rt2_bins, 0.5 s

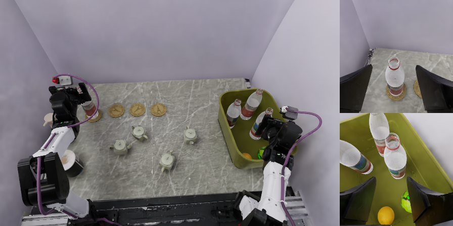R 292 -451 217, 88 -31 -35, -35 -94 -4, 59. L 511 382 265, 99 14 -5, 14 -99 0, 84. Camera -124 -5 955, 57 -4 -82, -6 -100 0

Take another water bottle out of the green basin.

0 133 125 126 128 127 126 76 128 128 128 128 128 128 0
